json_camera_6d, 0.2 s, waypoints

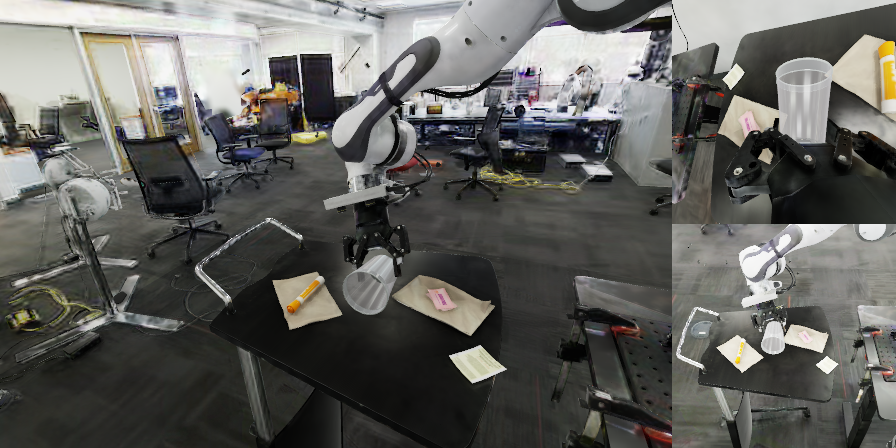R 92 114 730, 10 97 -21, -86 20 48, 76. Camera 443, -5 -91 -42
{"arm": {"position": [0.092, 0.114, 0.730], "rotation": [-0.505, -0.131, -0.853, -0.857, 0.195, 0.478], "gripper": 0.076}}

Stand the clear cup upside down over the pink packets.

{"arm": {"position": [0.095, 0.106, 0.725], "rotation": [-0.521, -0.088, -0.849, -0.845, 0.193, 0.498], "gripper": 0.036}}
